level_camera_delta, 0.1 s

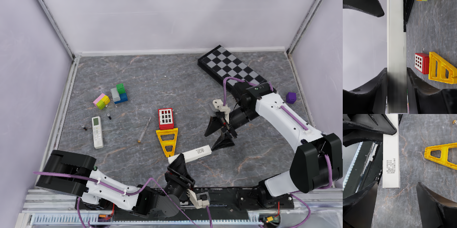R 108 761 326, -85 40 -35, -29 20 94, 58. L 14 796 268, 57 14 81, 2 98 -19, 24. Camera 955, -3 87 49, 100 3 0

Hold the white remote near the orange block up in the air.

R497500492496498503499 L500500500500500500495
